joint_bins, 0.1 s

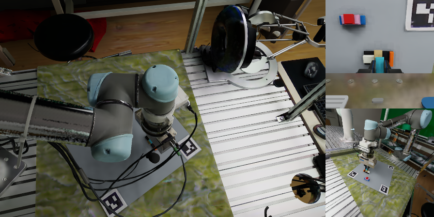R joints -12 -74 98 -114 -89 -35, 577 -1 48, 0 1 -100, 40 -92 -1, 14. Camera 494 -272 812, 16 44 -88, 97 -22 7

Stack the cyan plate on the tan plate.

128 128 128 128 128 128 0
